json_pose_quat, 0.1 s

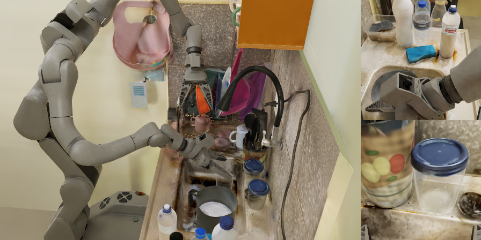R 627 -108 185, 78 18 -60, 21 -98 -2, 104. L 480 -40 442, 9 -76 -64, -99 -12 0, 119. Camera 553 -1302 1246, -9 82 -56, 99 11 0
{"right": {"position": [0.627, -0.108, 0.185], "rotation": [0.055, -0.890, -0.091, -0.443], "gripper": 0.104}, "left": {"position": [0.480, -0.040, 0.442], "rotation": [0.281, 0.677, -0.601, 0.317], "gripper": 0.119}}

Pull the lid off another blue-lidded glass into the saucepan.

{"right": {"position": [0.652, -0.165, 0.221], "rotation": [0.054, -0.895, -0.107, -0.430], "gripper": 0.113}, "left": {"rotation": [0.281, 0.677, -0.602, 0.317], "gripper": 0.120}}
